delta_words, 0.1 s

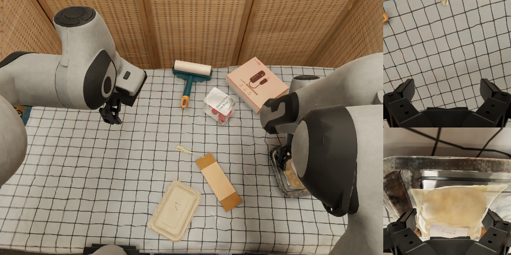R 368 816 220, 13 82 -56, 97 0 23, 85. L -198 612 339, 0 100 0, -33 0 -94, 85. Camera 839, 0 91 41, 100 0 0

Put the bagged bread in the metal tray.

R up 20 near 2 tipaway 0 close 1 L right 10 down 14 near 22 tipnear 2 cw 3 tipright 3 close 26
